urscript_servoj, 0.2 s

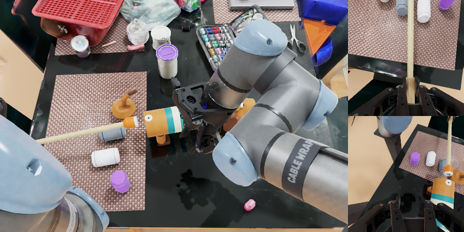R joints -43 -81 -128 -53 114 -68, 299 -23 177, -20 38 -90, 89 45 -1, 45. L joints -38 -81 -136 -62 81 132, 328 443 83, 4 -22 -98, -98 -19 0, 21. Camera 1 -7 854, 48 3 -88, 1 -100 -2
servoj([-0.7459, -1.4186, -2.2265, -0.9200, 1.9867, -1.1901]) # right
rq_move(123) # right
servoj([-0.6589, -1.4099, -2.3716, -1.0764, 1.4086, 2.2951]) # left
rq_move(194) # left

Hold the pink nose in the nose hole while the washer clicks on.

servoj([-0.9710, -1.3958, -2.4415, -0.8901, 2.1842, -1.5949]) # right
rq_move(124) # right
servoj([-0.7129, -1.3900, -2.3960, -1.0090, 1.4615, 2.2339]) # left
rq_move(255) # left
